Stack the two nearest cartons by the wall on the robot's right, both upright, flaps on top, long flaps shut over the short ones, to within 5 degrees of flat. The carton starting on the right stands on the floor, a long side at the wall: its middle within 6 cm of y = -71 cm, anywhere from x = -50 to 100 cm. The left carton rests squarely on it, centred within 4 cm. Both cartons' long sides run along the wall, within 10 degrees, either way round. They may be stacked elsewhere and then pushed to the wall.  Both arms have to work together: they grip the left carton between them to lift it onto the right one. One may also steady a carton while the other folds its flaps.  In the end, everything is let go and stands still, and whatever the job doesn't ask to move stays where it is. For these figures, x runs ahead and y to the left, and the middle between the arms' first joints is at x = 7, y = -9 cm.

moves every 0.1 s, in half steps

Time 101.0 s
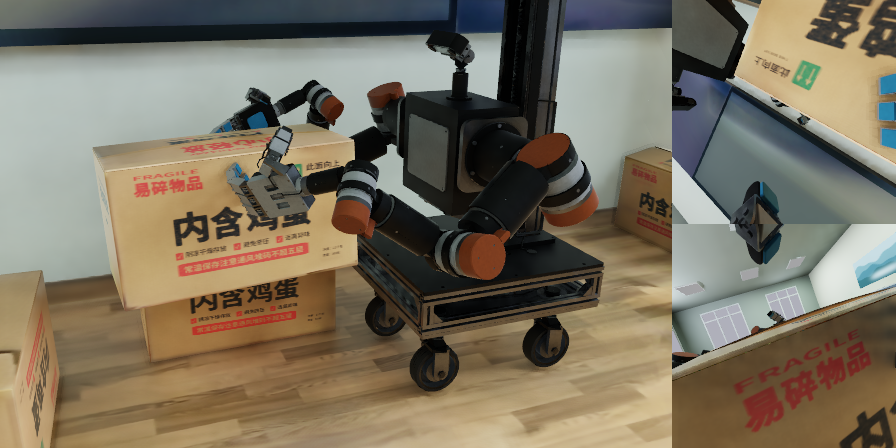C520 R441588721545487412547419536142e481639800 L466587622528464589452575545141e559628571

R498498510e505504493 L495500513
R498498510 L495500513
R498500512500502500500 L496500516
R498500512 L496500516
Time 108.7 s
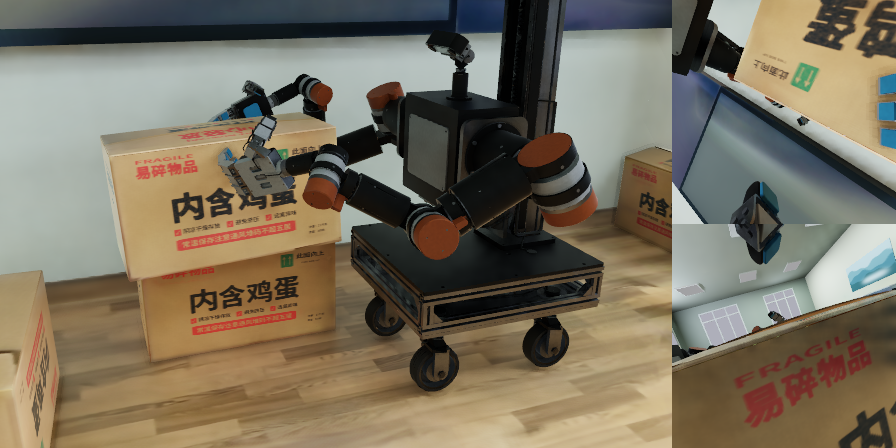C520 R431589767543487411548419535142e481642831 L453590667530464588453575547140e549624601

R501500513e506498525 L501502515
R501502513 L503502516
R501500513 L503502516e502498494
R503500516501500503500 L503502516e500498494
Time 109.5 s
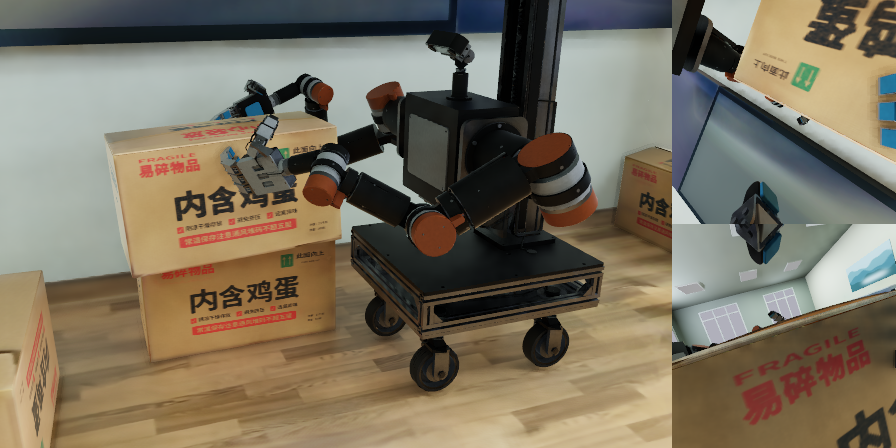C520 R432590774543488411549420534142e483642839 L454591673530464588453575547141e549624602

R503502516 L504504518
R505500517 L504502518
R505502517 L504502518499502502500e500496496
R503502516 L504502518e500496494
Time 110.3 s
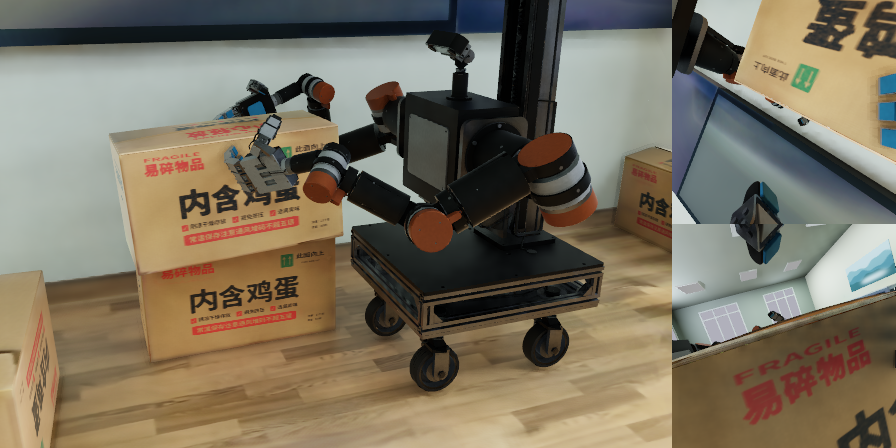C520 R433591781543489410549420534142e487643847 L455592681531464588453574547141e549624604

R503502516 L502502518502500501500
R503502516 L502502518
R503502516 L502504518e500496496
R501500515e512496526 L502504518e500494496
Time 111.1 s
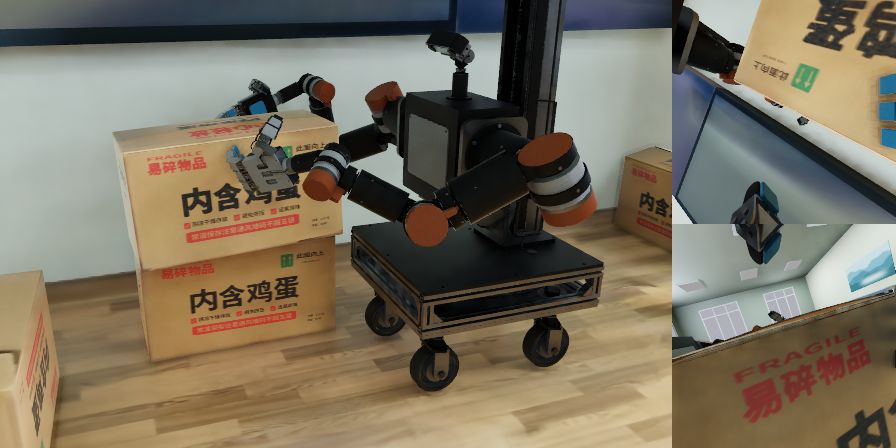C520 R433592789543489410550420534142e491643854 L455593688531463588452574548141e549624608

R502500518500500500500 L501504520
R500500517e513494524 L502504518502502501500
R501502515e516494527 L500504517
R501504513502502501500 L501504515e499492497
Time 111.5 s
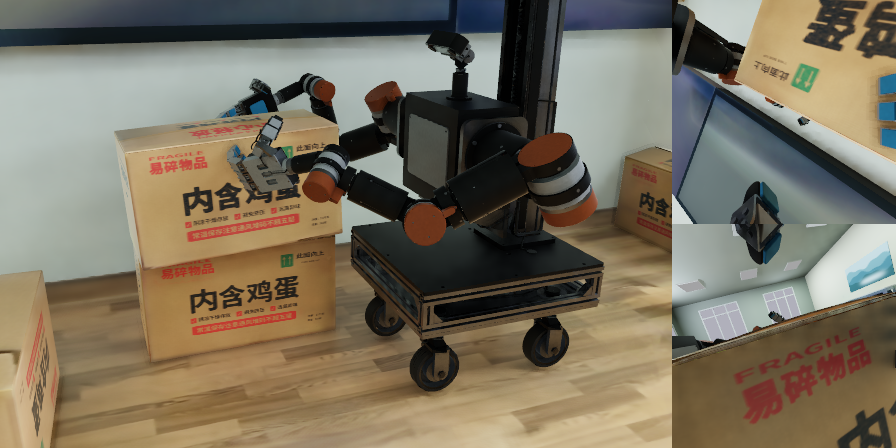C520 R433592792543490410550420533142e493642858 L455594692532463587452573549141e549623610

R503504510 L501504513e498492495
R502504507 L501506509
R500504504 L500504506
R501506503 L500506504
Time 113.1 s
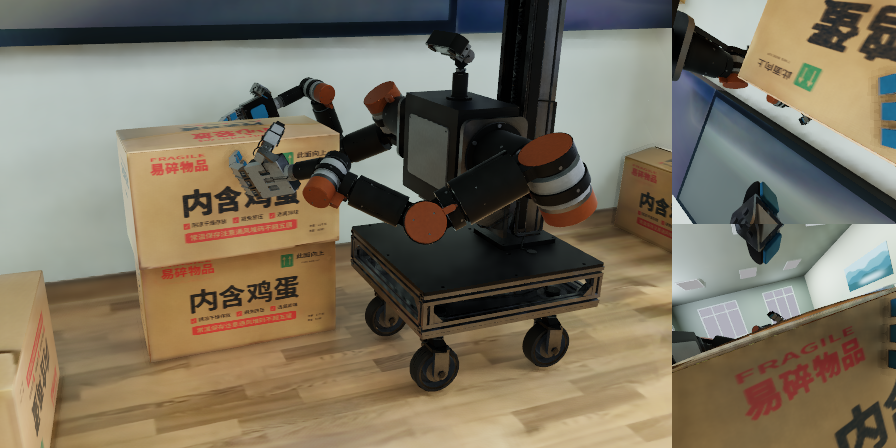C520 R433596796543490410551420533142e498644861 L456598692532463587452573549142e550625606

R499498504e507494511 L500500494
R499498504e506494513 L502500494
R498502506 L501500496
R499500504 L501500496
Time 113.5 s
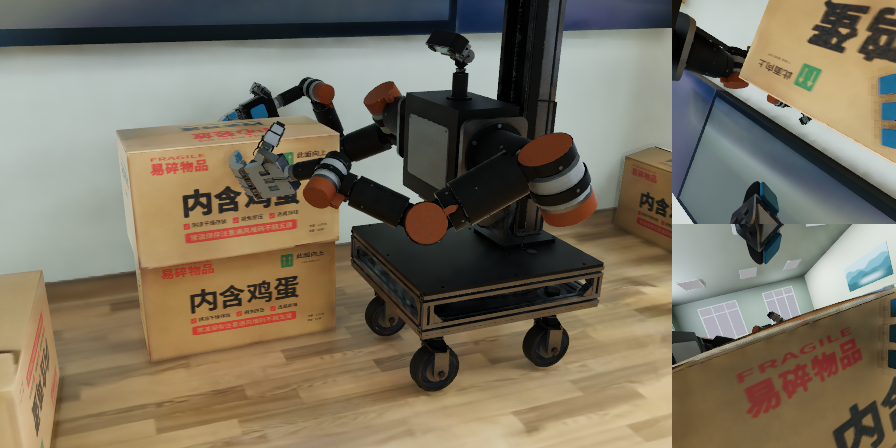C520 R433596797543490410551420533142e499644863 L456598691532463587452573549142e550625605

R499500504 L502500494
L502502494
R501500503 L501502496
R500500504 L501500496
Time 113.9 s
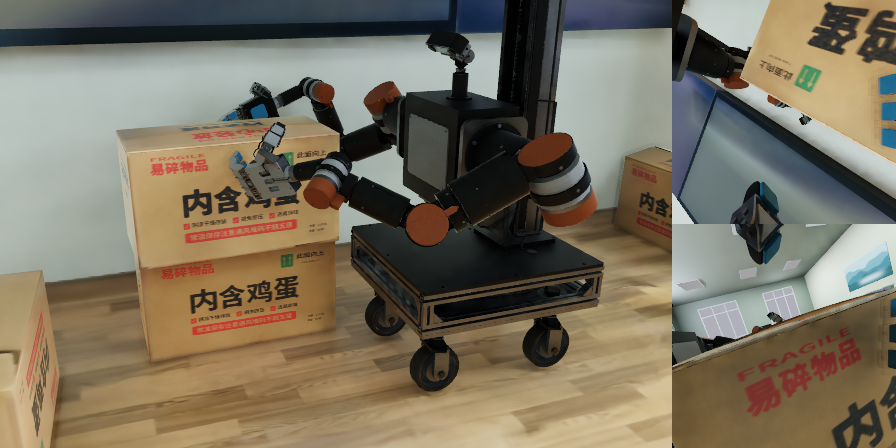C520 R433596798543490410551420533142e499643863 L456598690532463587452573549142e550625604

R499500504 L501500496
R499500504 L501500496
L501500496
R499500504 L501500496
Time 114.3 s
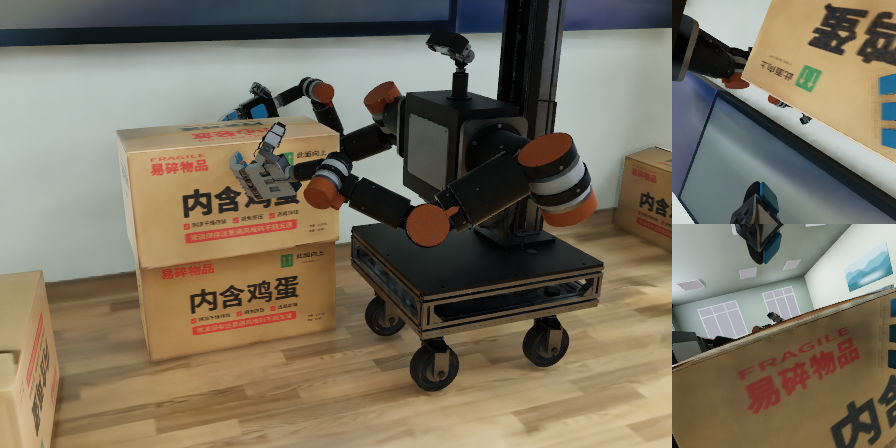C520 R432596798543490410551420533142e499643863 L457598689532463587452573549142e550626603

hold
hold
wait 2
R490522505504502500500 L506502472499502497500
R478544509508504501500 L511504447498504495500
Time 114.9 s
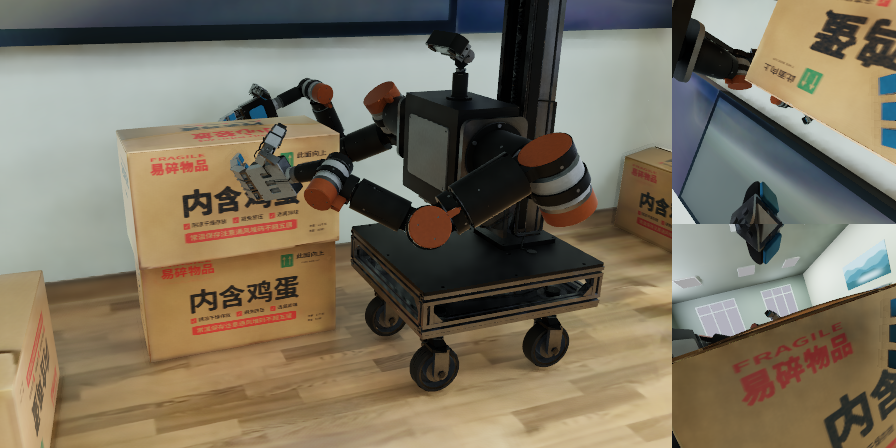C520 R431599799542493409551420530142e501645863 L458599685533463587454574549142e551626600

R470568512511508504500 L515506420498506493500
R467584515515510506500 L521508403497506490500
R474594518517508506500 L525508398497506490500
R480598520519508507500 L527508399497506490500
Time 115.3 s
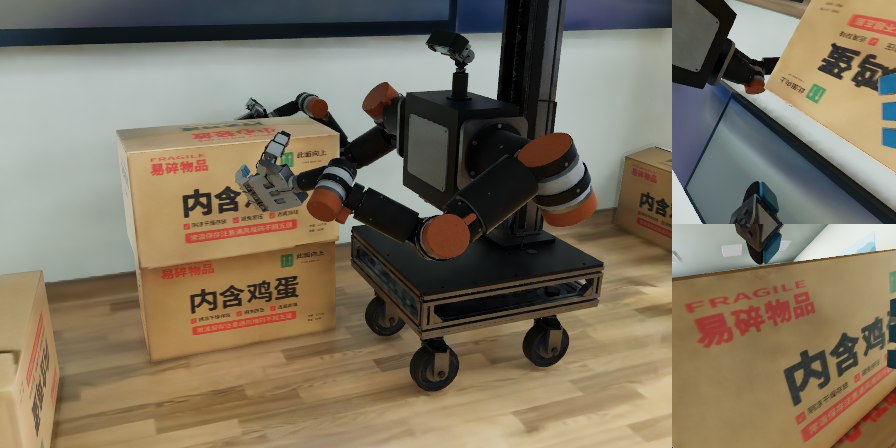C520 R424617803536506407558420517142e508652862 L463600665535462586462578550143e554628586

R490602522521508508500 L528508400497506490500
R499604521523506508500 L532506401496506492500e521510448
R509606522523502508500 L536506402496506492500e524510453
R518606521524500511500 L539506406496504492500
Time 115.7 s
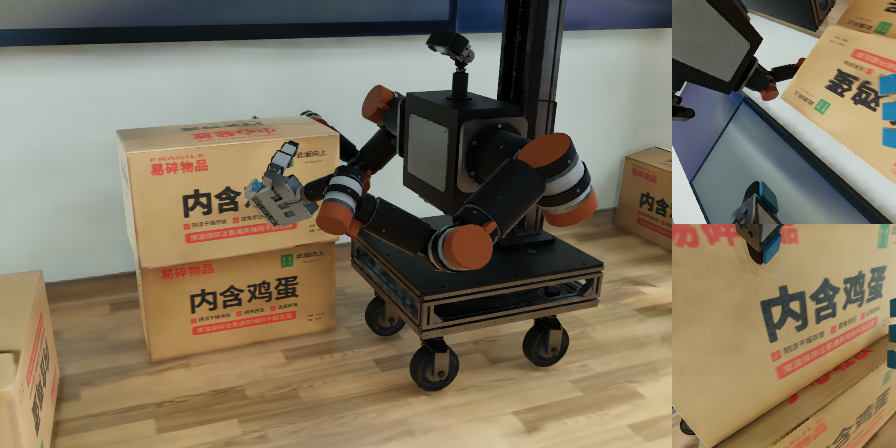C520 R425639808531526409565424501142e521660861 L471602644537462585470582549143e558629574

R530606524526498510500 L539506406496504494500
R540606523526496510500 L541506406498504495500
R552600528526492510500 L544504410498502493500
R561596531525490507500e591490529 L548504411496504494500
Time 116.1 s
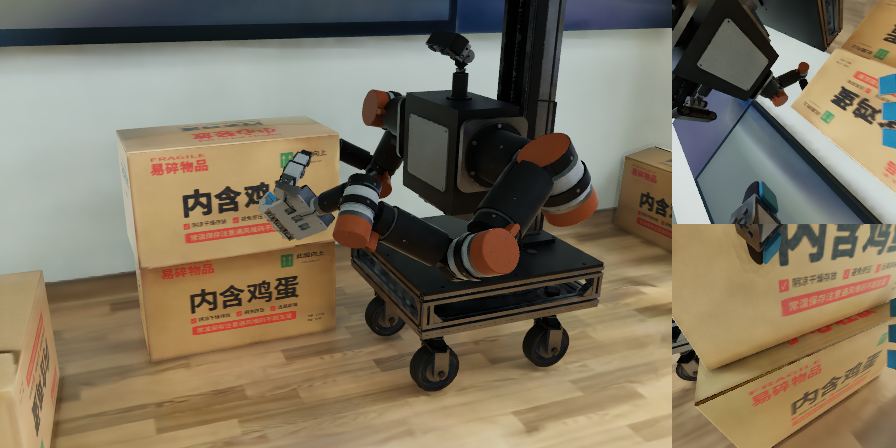C520 R434661814532547418571431489142e539663862 L481603625538463584476584548143e565628562

R572584535523488508500e599472543 L546504417496504494500
R585578536524484509500 L542504422496502494500
R596556533519484511500 L542502426496500494500e529498468
R605538528512484515500 L544502427498500495500e529500468
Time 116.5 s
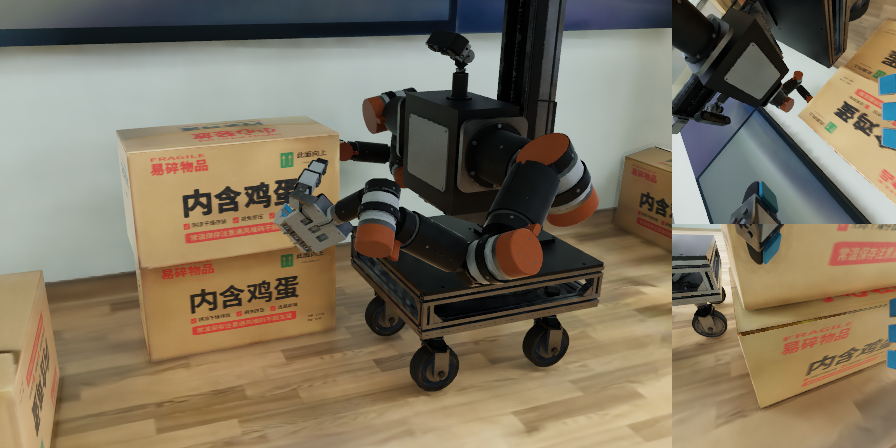C520 R453674820536562431580441488142e559651872 L491604608539463585480586546143e572626553

R608520520502486518500 L548502428497500497500
R610506513495488519500e546292602 L548502428495500496500
R613502516496490511500 L526502458
R626496512498486510500e531374526 L504500489
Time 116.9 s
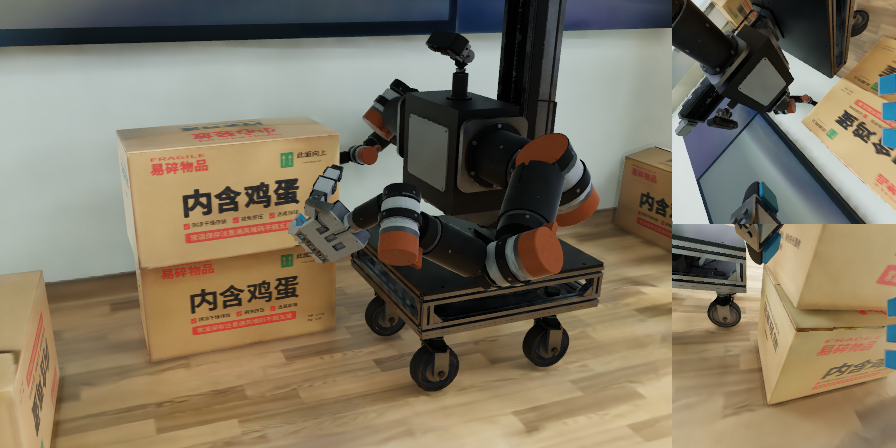C520 R475674824532565431588453496142e571618887 L498604597538465585482588544143e578625547

R615492517500488506500e545418500
R605484522500490504500
R604480519504490501500
R602478518504492500500e546428479
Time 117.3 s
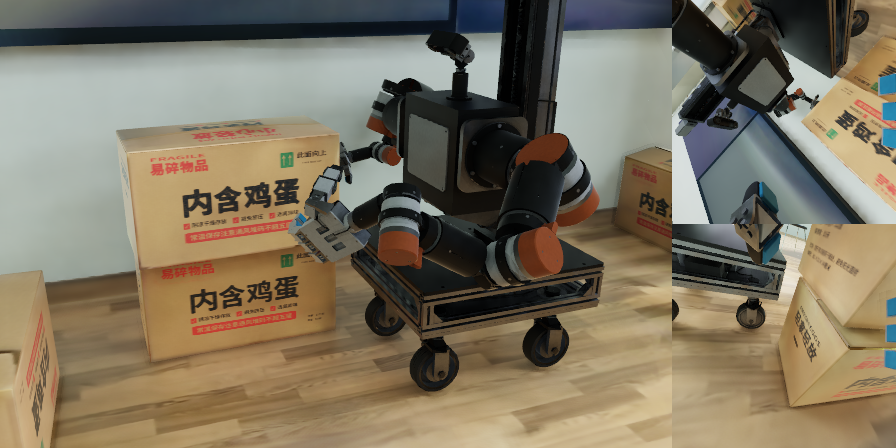C520 R498669827535567435590456503141e579600886 L498604597538465585482588544143e578625547

R600474511505492498500e548434473
R598472506507490498500
R596470499503490497500
R596472493504490495500
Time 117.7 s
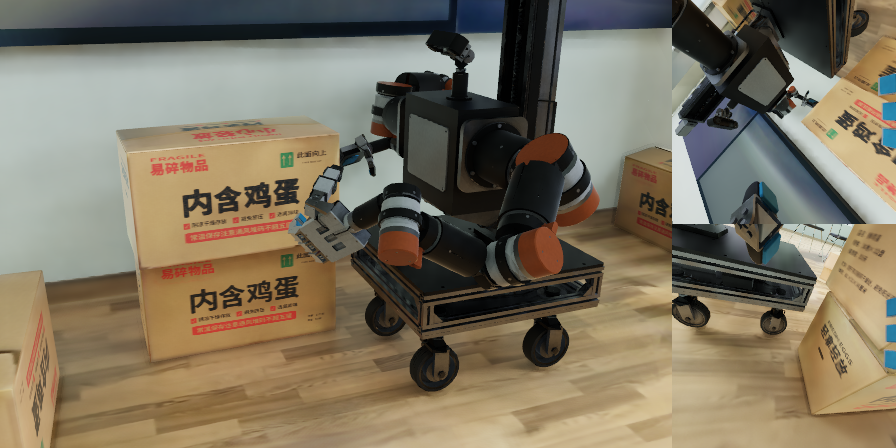C520 R519663828541569440589455509141e587586880 L498604597538465585482588544143e578625547

R596476478503494497500e550454452
R593480466e562468442
R587486455499500502500
R584488446497500503500
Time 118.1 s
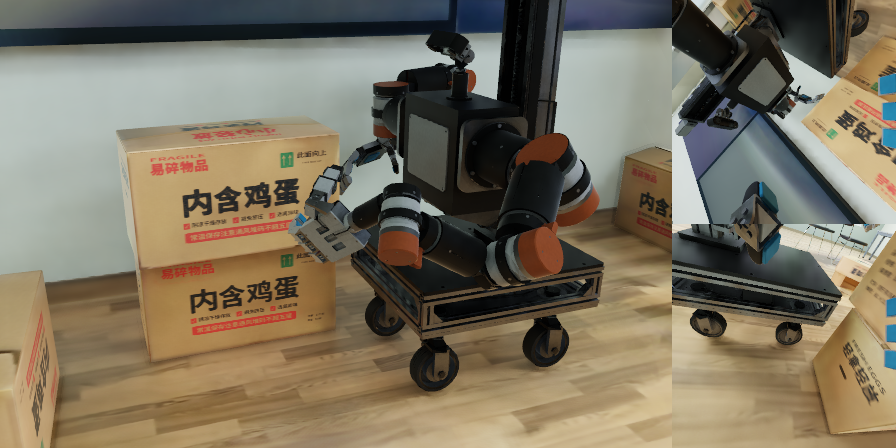C520 R539659819542569441589455511141e597578869 L498604597538465585482588544143e578625547

R574492433496500505500
R567498422496500505500e555504431
R553500413495502507500e557512425
R540502408497502508500
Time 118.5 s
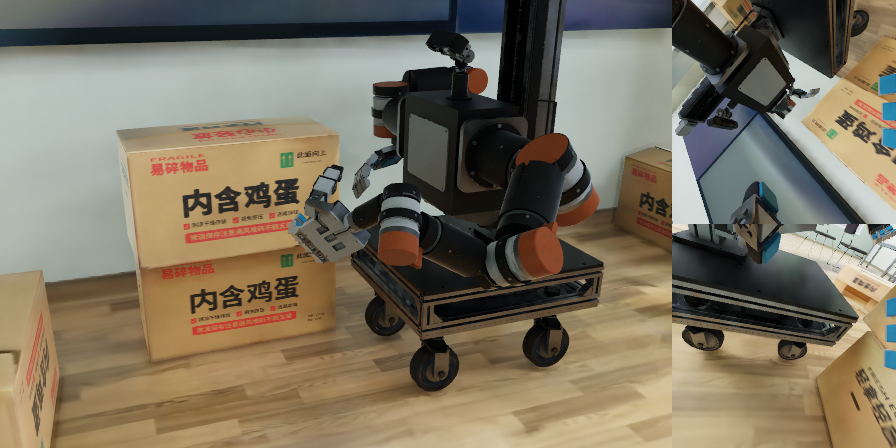C520 R553659802539570440591460512141e607580856 L498604597538465585482588544143e578625547

R525504403497500508500
R513506400497500509500
R495512404491496512500
R480518410489494513500
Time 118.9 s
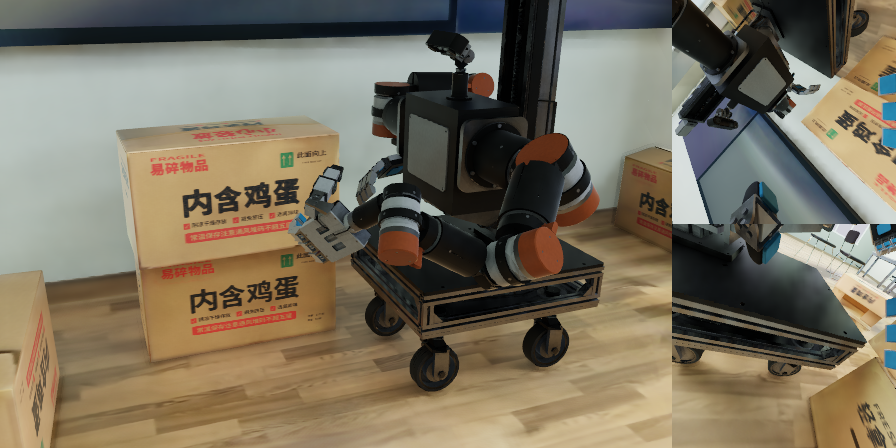C520 R554661781535570438593467516141e614589847 L498604597538465585482588544143e578625547

R472520409488492515500e520596473
R469522410489490513500e514606473
R474520409488492508500
R481516406488492504500
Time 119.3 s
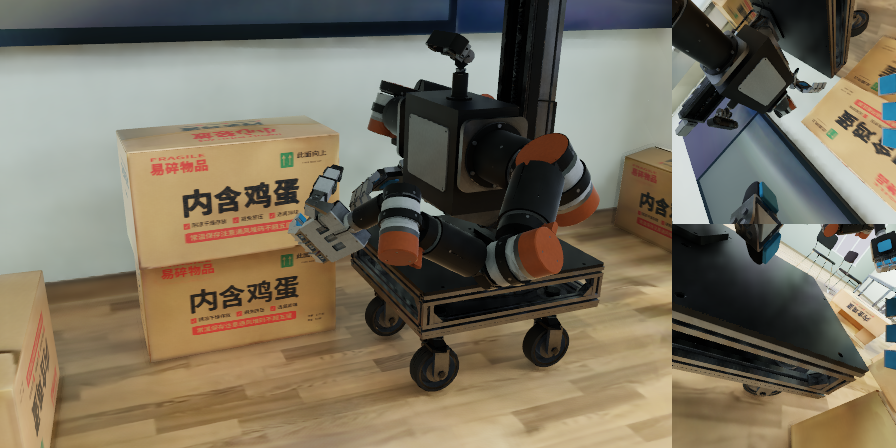C520 R549666761535567434594476525141e616609841 L498604597538465585482588544143e578625547

R488514406490490503500
R490514407491488501500
R489512409494488498500
R488512410499488497500
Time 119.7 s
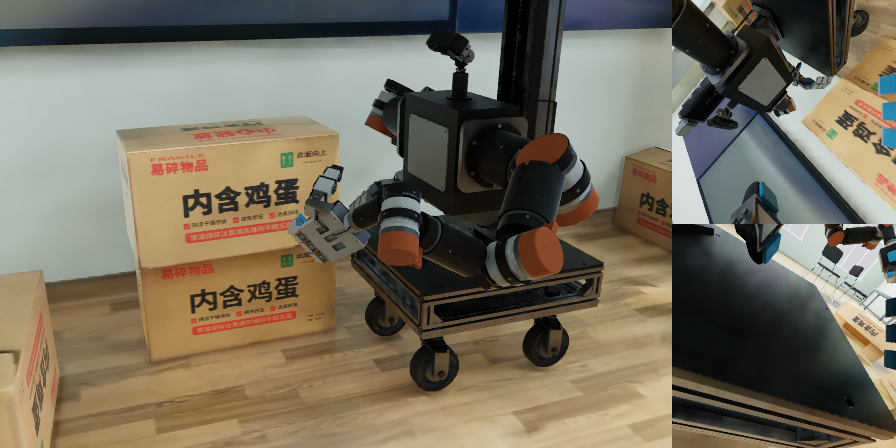C520 R547669741541564435591476534141e614626835 L498604597538465585482588544143e578625547

R484512411501488498500e475572476
R477510411503486499500e467578473
R472500413504484501500
R465494415504486506500
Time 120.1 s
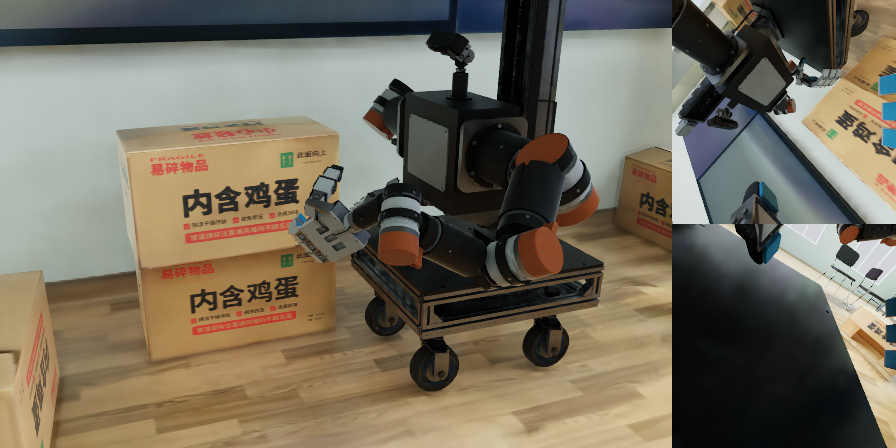C520 R542671722548565442587474543141e606642828 L498604597538465585482588544143e578625547

R460486417507484511500
R454482421509482516500
R447488425518484520500
R440496425527488520500
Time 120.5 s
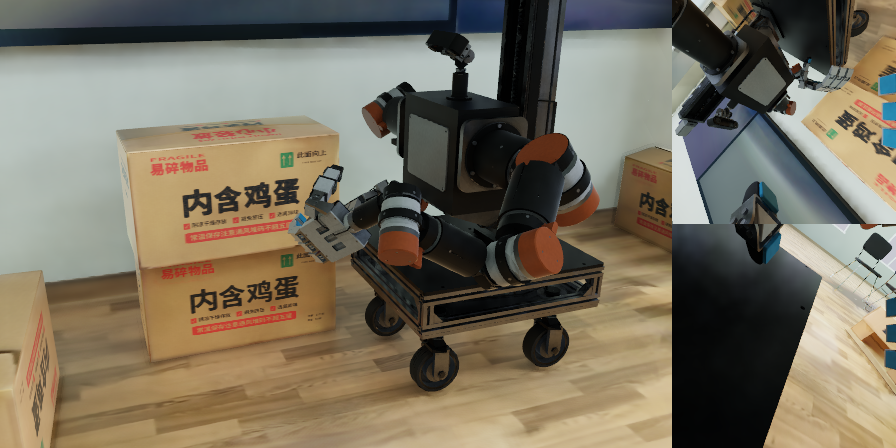C520 R532670705547577456583477550142e587662819 L498604597538465585482588544143e578625547

R429504433529496519500
R421510443530502517500
R416516456526506516500
R414520466524510515500e386524458
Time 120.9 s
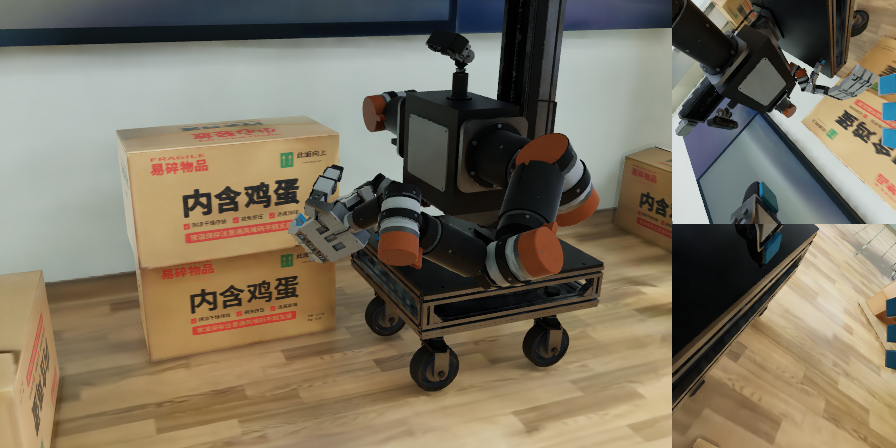C520 R515673694537589474587477543142e563672807 L498604597538465585482588544143e578625547

R419530483529514515500e390516468
R422538497535516519500
R430540506535518515500
R431538513534518512500e423492467
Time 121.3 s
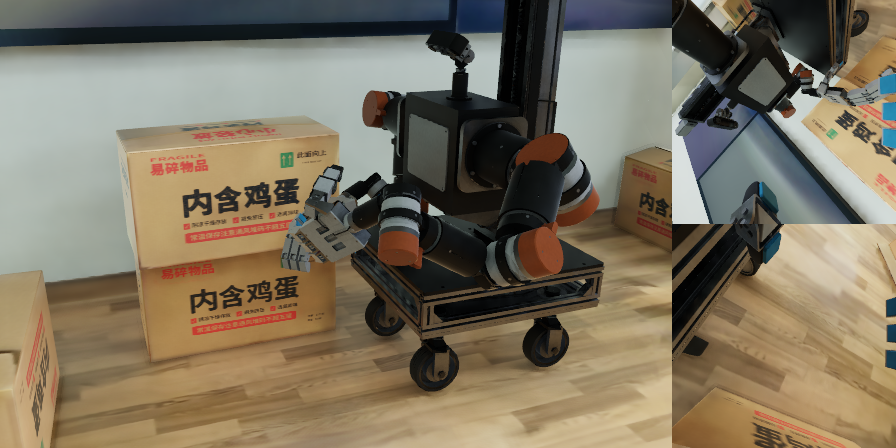C520 R498682694525597494594478525142e547673799 L498604597538465585482588544143e578625547

R433536520534518511500e410490473
R432536524534516511500
R442530524530514507500
R450524526524512505500e440484484
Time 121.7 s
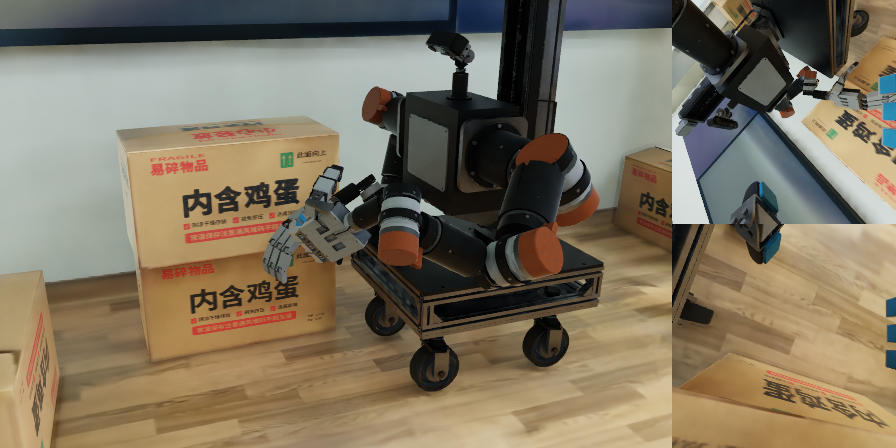C520 R485690700520597515597479508142e534671793 L498604597538465585482588544143e578625547

R454520528522512504500e432484494
R450520533523512506500
R464516523516508504500
R476512514512506502500e456484497
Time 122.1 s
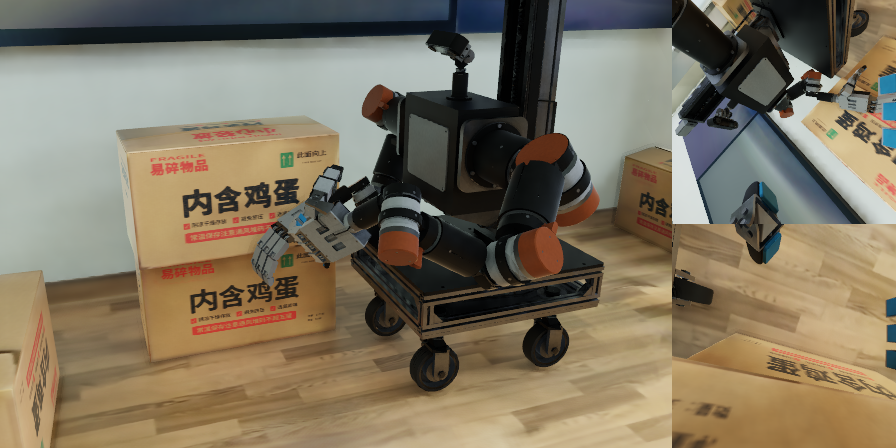C520 R477694705519594527598481498142e524668791 L498604597538465585482588544143e578625547

R486506508506504500500e462488499
R492498504
hold
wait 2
R497502509502498501500
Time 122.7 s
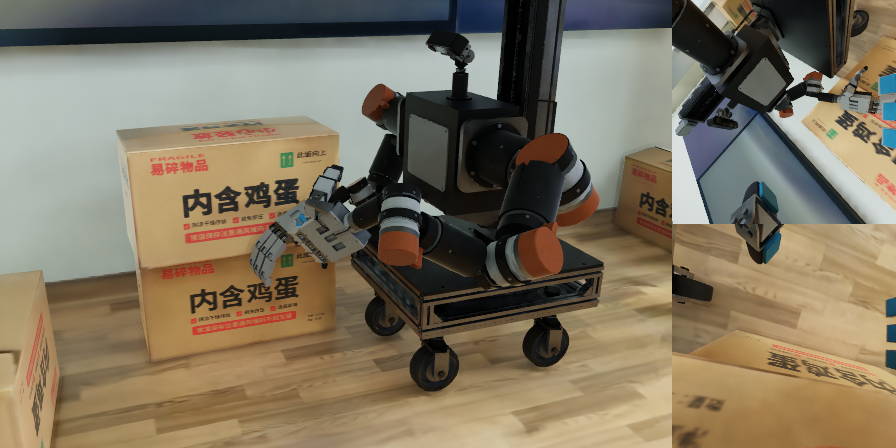C520 R475695706518594529598482497142e520667792 L498604597538465585482588544143e578625547

R491504518503496503500
R490504522
R489504524504498501500e466496528
R491502520e462492522
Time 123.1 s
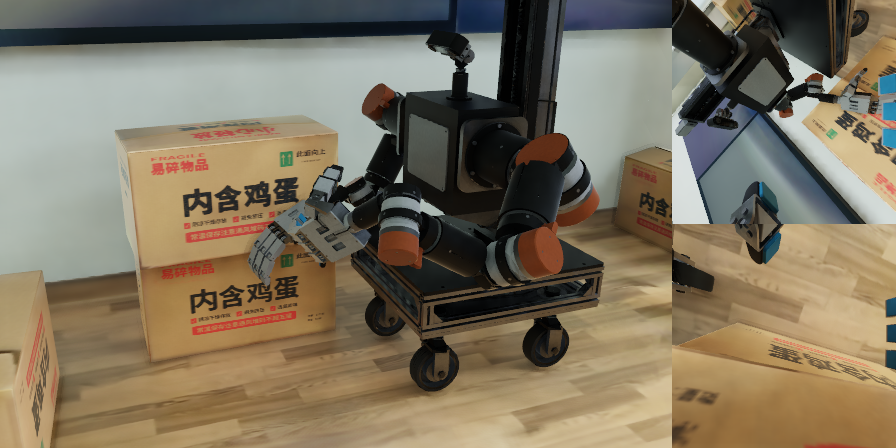C520 R474695710517593531598483499142e517667796 L498604597538465585482588544143e578625547

R489498517501502503500
R493500514
R493502512502504501500
R493502512e481492506
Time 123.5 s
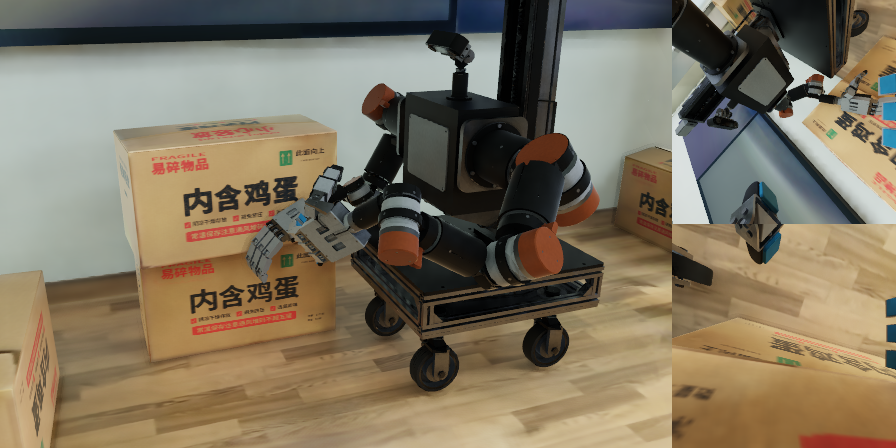C520 R472695713517593532599483496142e515667798 L498604597538465585482588544143e578625547

R494500511500504500500e476492508
R491498514
R493500512502502501500
R493502512502504501500
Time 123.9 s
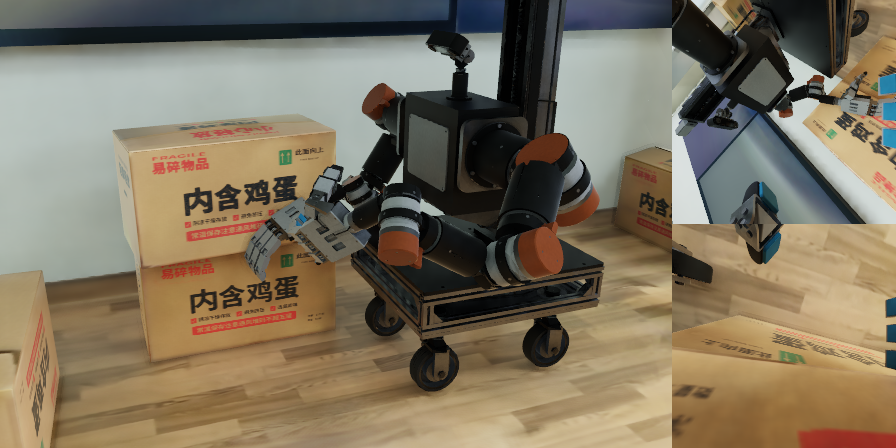C520 R471695716517593532598484494142e512666800 L498604597538465585482588544143e578625547

R493500512
R493500512500504500500e485494507
R493500512e483492506
R491500514502504501500
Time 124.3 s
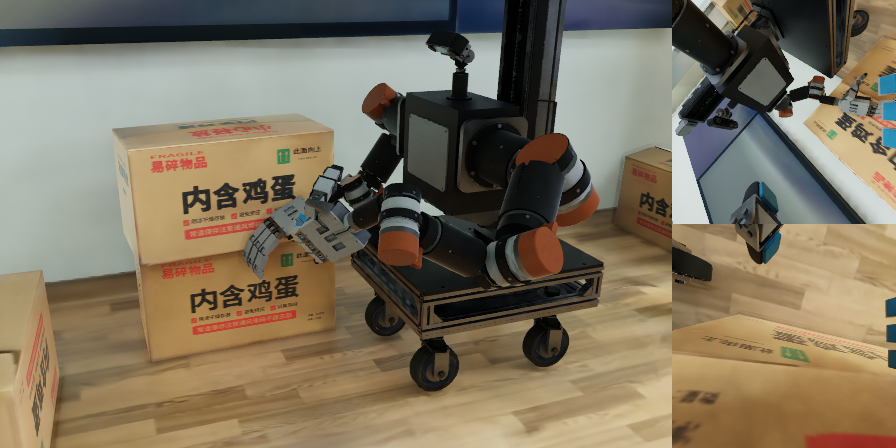C520 R469695719518593532598484491142e510665802 L498604597538465585482588544143e578625547

R493500514
R494500511
R495500507502502501500
R499500504
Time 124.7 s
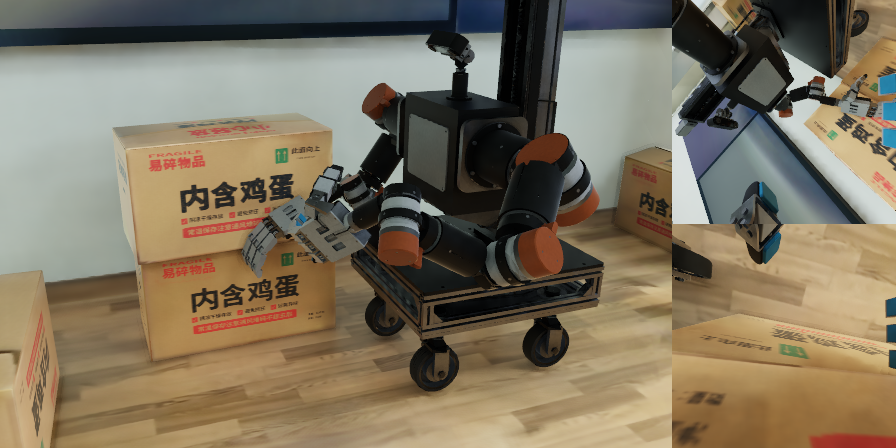C520 R468695721519593532598484489142e510665802 L498604597538465585482588544143e578625547

hold
hold
hold
R497500503
R494500504
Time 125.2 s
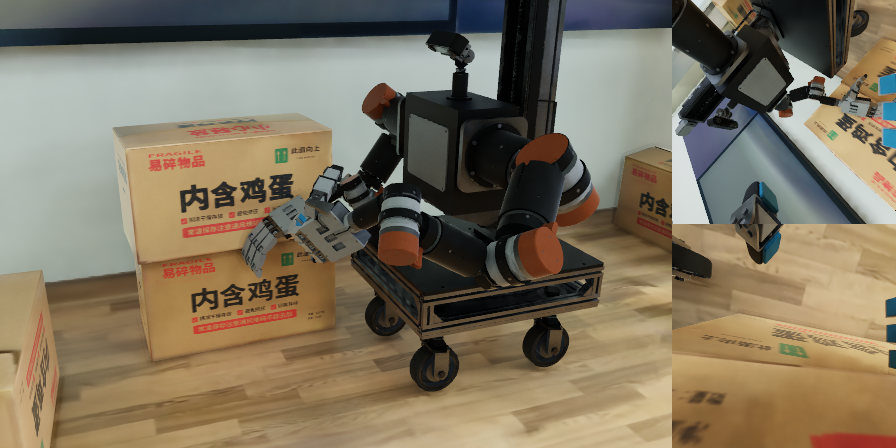C520 R468695721519593532598484489142e509665802 L498604597538465585482588544143e578625547

R491500507498502499500
R490500509
R490500511501504498500
R490500511
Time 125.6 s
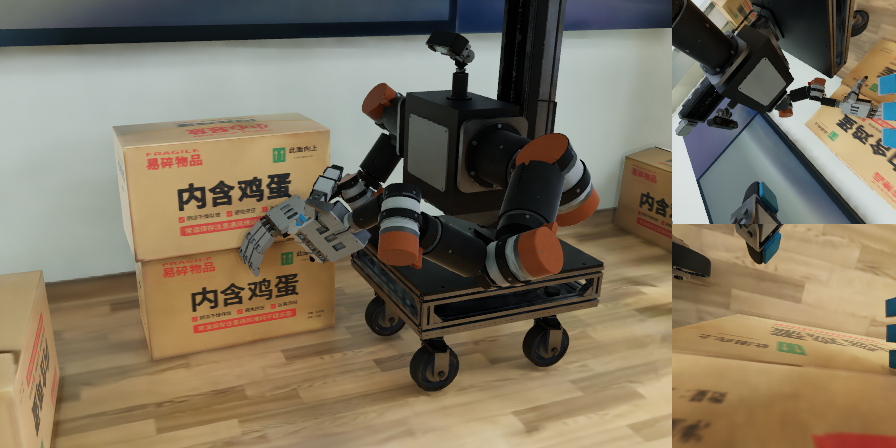C520 R466695723520593531598483488142e509665804 L498604597538465585482588544143e578625547

R490500511
R490500511498502499500
R490500509
R490500509500502500500e488494508
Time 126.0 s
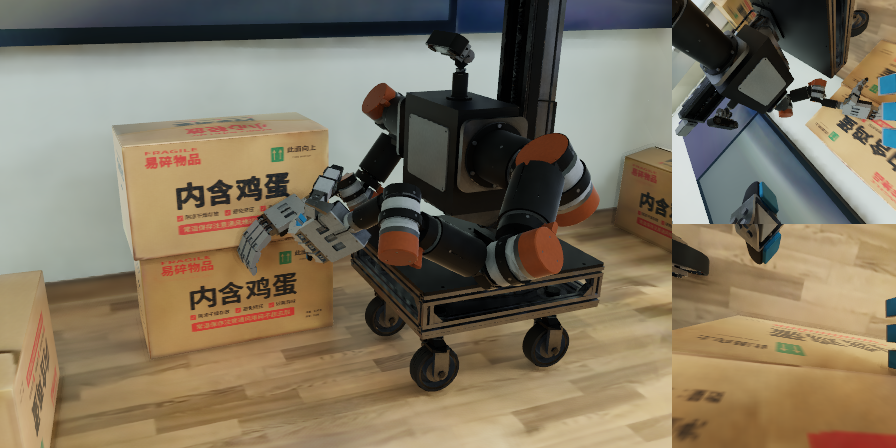C520 R464695725521593530598482487142e508665806 L498604597538465585482588544143e578625547

R490500511e488494508
R487498512500502500500
R490500511
R490500509498504499500
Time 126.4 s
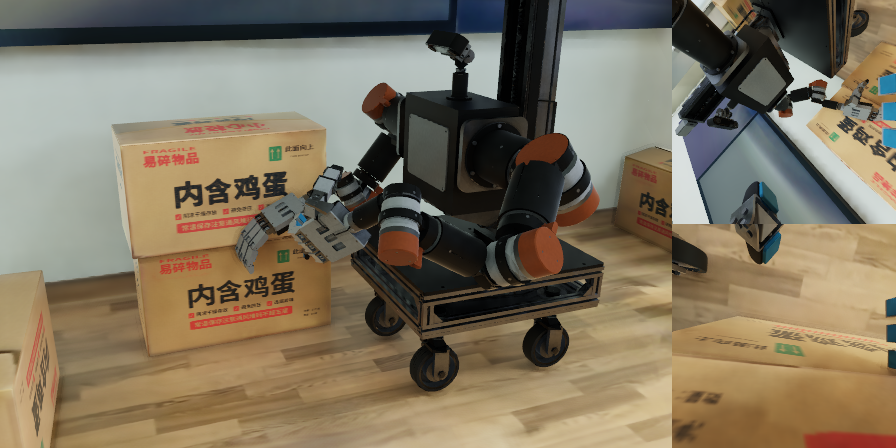C520 R462695727522593529597482485142e506665807 L498604597538465585482588544143e578625547

R490500511
R491500512
R491500512500502500500
R490500511
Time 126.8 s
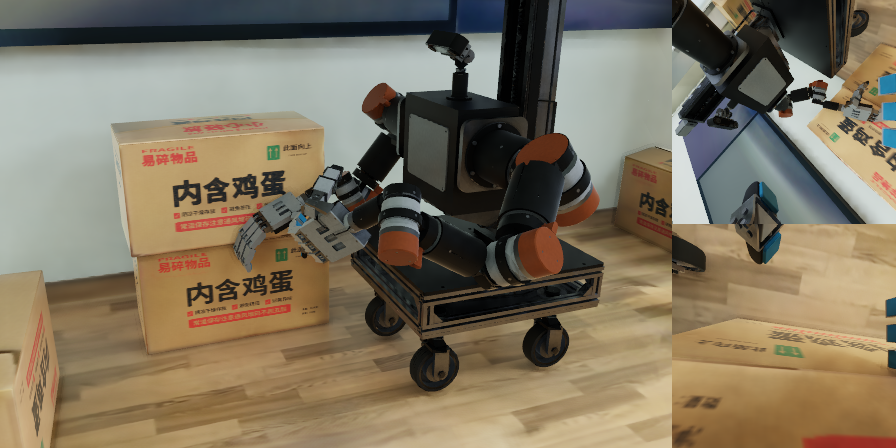C520 R460695729522593529597482484142e506665809 L498604597538465585482588544143e578625547

R490500511500504500500
R491500512
R492500510498502499500
R490500509
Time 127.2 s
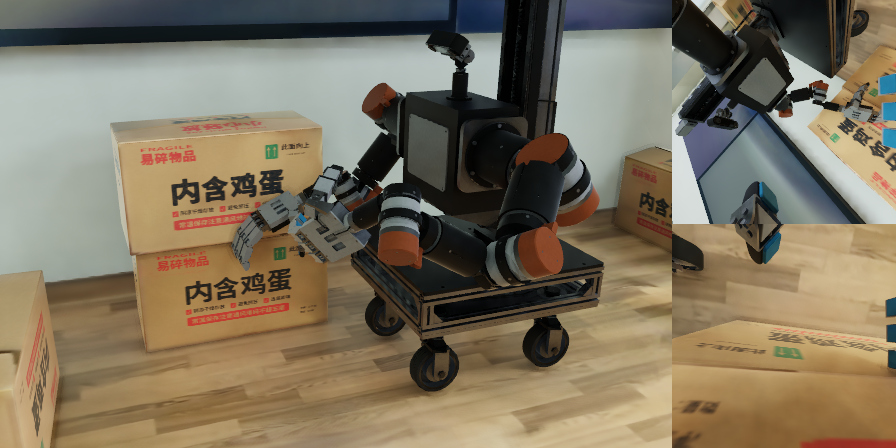C520 R458695731523593527597482482142e506665811 L498604597538465585482588544143e578625547

R490500511500502500500
R490500511500504500500
R491500512
R491500512499502497500
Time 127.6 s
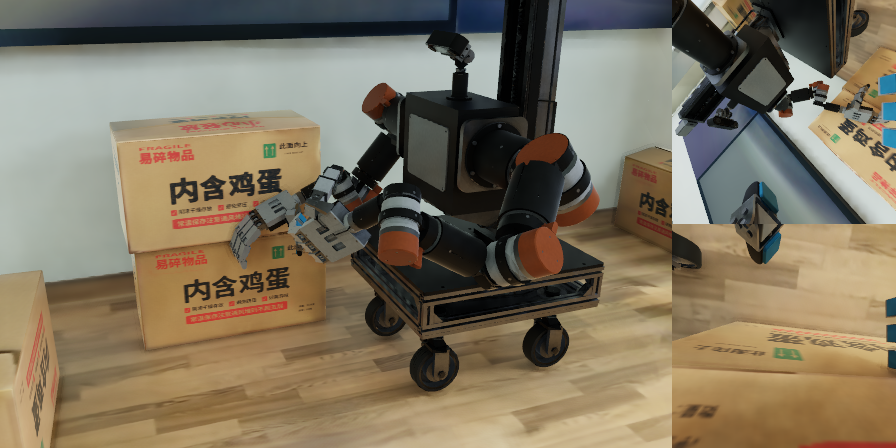C520 R456695733524593526596481480142e505665812 L498604597538465585482588544143e578625547

R490500511
R490498511500502500500
R491498512500504500500
R490500511
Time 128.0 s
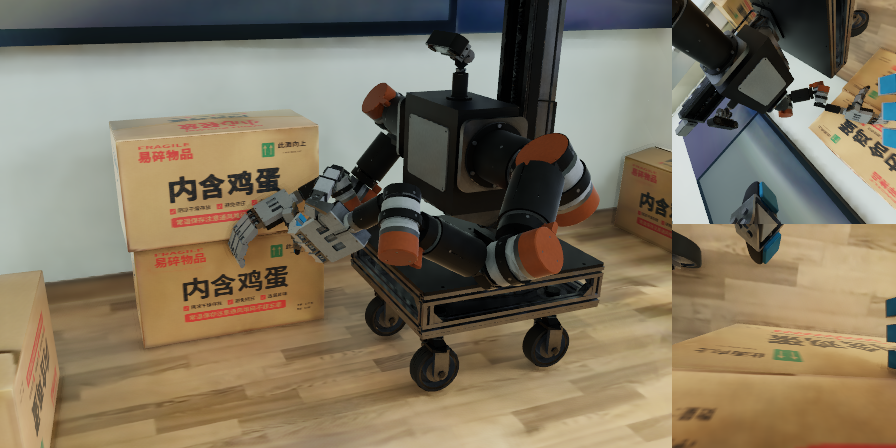C520 R454695735525593526596480479142e505664814 L498604597538465585482588544143e578625547

R490500511498502499500
R491500512
R491500512500502500500
R490500511
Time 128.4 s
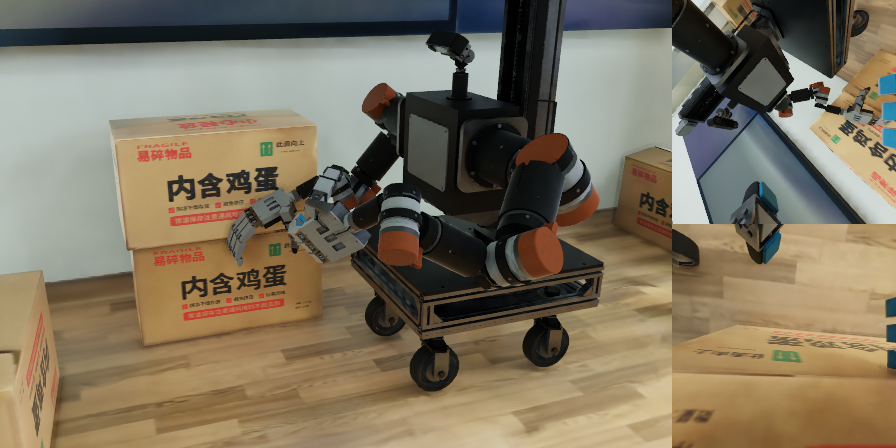C520 R452695738526594525595480478142e504664816 L498604597538465585482588544143e578625547

R490500511498504499500
R490500511
R491500512
R491500512500502500500
